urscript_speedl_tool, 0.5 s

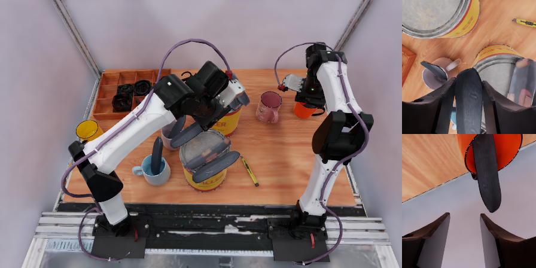R 448 689 547, 31 94 17, 33 -27 91, 40. L 14 588 397, 37 82 43, 57 16 -80, 36. Camera 854, -1 86 51, 100 2 0

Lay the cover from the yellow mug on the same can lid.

speedl(in_tool([-0.020, 0.027, 0.016, -0.03, -0.01, -0.17]), a=5) # right
rq_move(137) # right
speedl(in_tool([0.014, 0.023, 0.005, -0.04, -0.02, 0.04]), a=5) # left
rq_move(255) # left
